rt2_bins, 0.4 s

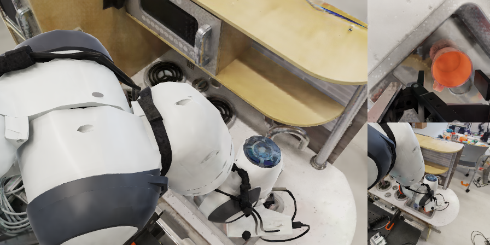R 566 -198 -13, 1 0 -100, -78 63 0, 69. Camera 238 -348 898, 37 41 -83, 74 -67 0

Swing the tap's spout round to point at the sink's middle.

0 128 128 152 128 128 128 55
